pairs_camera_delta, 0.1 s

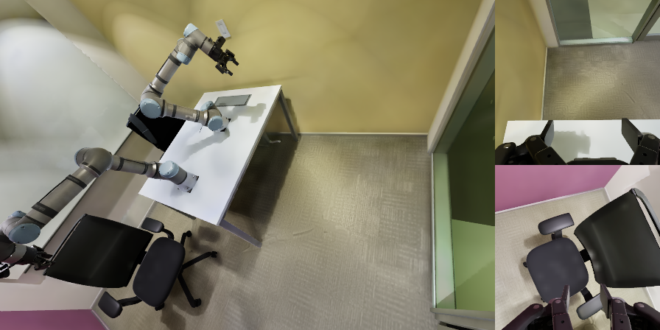R -1001 483 1001, 5 56 83, -72 -56 41, 44. L -71 -566 1173, 78 50 37, -37 85 -37, 88. Camera 970, -42 -52 -74

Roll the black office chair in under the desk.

R: position x=-94 y=+30 z=+89 rotation rx=+1.0 ry=+16.6 rz=+15.8 grip=+1 | L: grip=+1
